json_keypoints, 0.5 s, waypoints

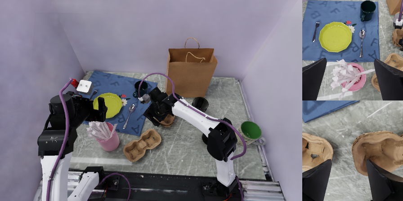R 316 25 107, 22 34 -91, 85 -52 1, 64. L 238 287 347, 89 -15 -43, -17 -99 0, 87. Camera -120 39 935, 56 3 -83, 5 -100 0
{"right": {"points": [289.8, -15.6, 216.9, 280.5, 47.2, 106.6, 352.5, 3.1, 107.7]}, "left": {"points": [131.3, 306.0, 399.2, 228.8, 234.7, 347.4, 247.0, 340.3, 347.0]}}

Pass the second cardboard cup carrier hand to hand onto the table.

{"right": {"points": [401.5, -77.0, 198.8, 380.0, -15.4, 89.6, 459.4, -44.7, 90.2]}, "left": {"points": [131.2, 306.0, 399.1, 228.8, 234.6, 347.5, 247.0, 340.3, 347.1]}}
